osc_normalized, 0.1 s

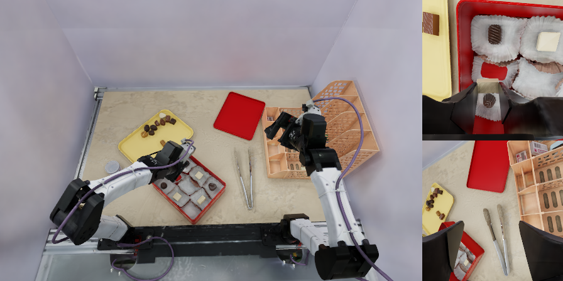R 309 -261 251, 82 11 -56, -17 -89 -42, 87. L 253 138 56, 46 -20 -87, -61 -78 -15, 33. Camera -144 10 979, 51 -3 -86, -3 -100 2

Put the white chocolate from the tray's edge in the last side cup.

[0.000, 0.000, 0.000, 0.000, 0.000, 0.000, -1.00, 0.006, 0.002, -0.025, -0.002, -0.008, 0.007, 0.58]
